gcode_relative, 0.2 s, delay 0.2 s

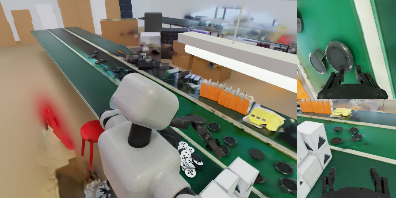R 259 -443 225, 90 34 -28, 35 -94 -1, 72. L 576 21 37, 54 -23 -81, -75 31 -59, 23. Camera -211 -349 868, 50 70 -52, 81 -58 0

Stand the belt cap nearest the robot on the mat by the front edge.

T2 G91 G1 X1.9 Y-0.3 Z-2.9 A0.0 B0.0 C0.0 S23.5
